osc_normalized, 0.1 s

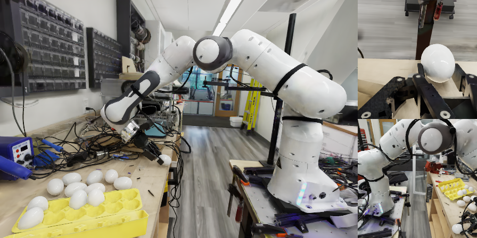R 471 -182 25, -76 2 -65, -1 100 4, 43. Camera 368 566 383, 5 -98 -21, -100 -6 5

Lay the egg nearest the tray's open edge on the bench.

[0.002, 0.002, -0.001, 0.000, 0.000, 0.000, 0.71]
